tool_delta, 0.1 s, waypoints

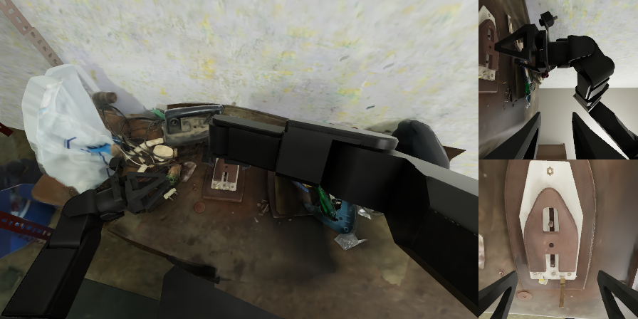R -29 566 308, -1 100 -3, 99 1 -11, 88. L -173 455 204, 91 -1 42, 0 -100 -1, 34. Base. Camera 633, 1 87 50, 100 -1 0

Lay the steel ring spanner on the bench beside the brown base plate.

R478581477496514482474 L500500500500499500501 B500500500
